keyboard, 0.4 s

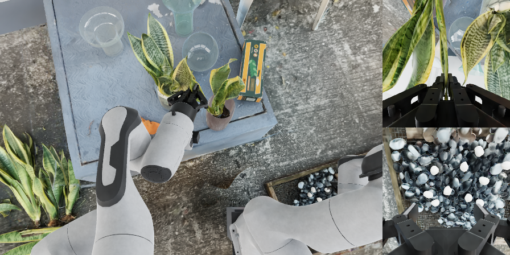R 624 1226 0, -10 99 -3, 28 0 -96, 85. L -4 754 330, 27 46 85, -95 25 17, 5. Camera 1406, -2 96 26, 100 2 0

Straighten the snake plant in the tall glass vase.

L> x5
